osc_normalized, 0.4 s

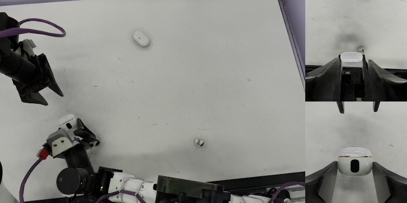R 283 215 77, 93 35 -11, 37 -92 11, 54. L 366 248 126, -4 -17 -98, 37 -92 14, 46. Camera 135 -11 771, 27 -3 -96, -11 -99 0

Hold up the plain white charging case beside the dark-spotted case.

[0.095, -0.090, -0.060, -0.012, 0.357, -0.243, 0.71, 0.215, -0.023, -0.005, 0.023, -0.320, -0.203, -0.82]
